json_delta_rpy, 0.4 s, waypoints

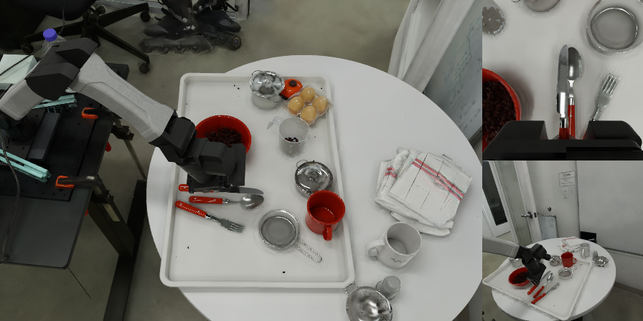R 466 -84 69, 34 13 -93, 5 -99 -12, 13. Camera 599 -579 1030, -5 52 -85, 100 9 0

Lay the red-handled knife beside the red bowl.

{"arm": {"position": {"x": 2.2, "y": 32.0, "z": -15.8}, "rotation": {"roll": 3.9, "pitch": -1.2, "yaw": -1.0}, "grip": 0.00}}
